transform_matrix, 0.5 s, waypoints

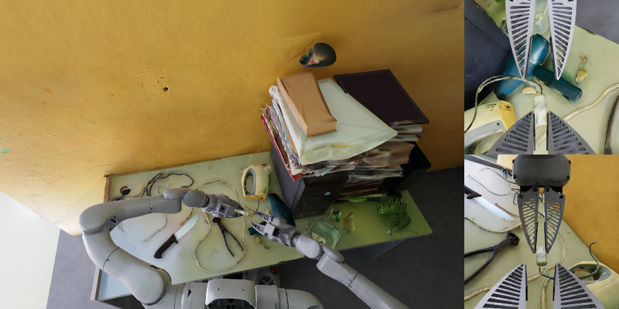R 392 -89 157, 56 65 -52, 82 -34 46, 40. L 428 -25 137, 15 -64 -75, -83 33 -45, 17. Camera -102 -7 1374, 57 2 -82, 4 -100 0
right matrix: -0.127 0.821 0.556 0.392 0.681 -0.335 0.651 -0.089 0.721 0.462 -0.517 0.157; gripper: 0.040
left matrix: -0.537 -0.829 0.153 0.428 -0.695 0.332 -0.638 -0.025 0.478 -0.449 -0.755 0.137; gripper: 0.017

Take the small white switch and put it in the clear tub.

right matrix: -0.118 0.828 0.548 0.412 0.678 -0.336 0.653 -0.064 0.725 0.449 -0.522 0.138; gripper: 0.039
left matrix: -0.537 -0.830 0.153 0.428 -0.696 0.332 -0.637 -0.025 0.477 -0.448 -0.756 0.137; gripper: 0.000
